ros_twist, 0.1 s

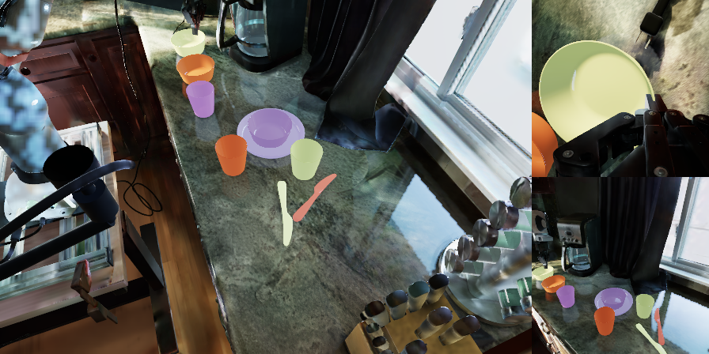R 465 475 45, -17 -19 -97, 62 74 -26, 2. Camera 321 -673 670, 20 57 -79, 94 -34 0

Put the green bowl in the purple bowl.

twist: {linear: {x: 0.001, y: -0.001, z: 0.025}, angular: {x: 0.00, y: 0.00, z: 0.00}}
gripper: {position: 0.000}
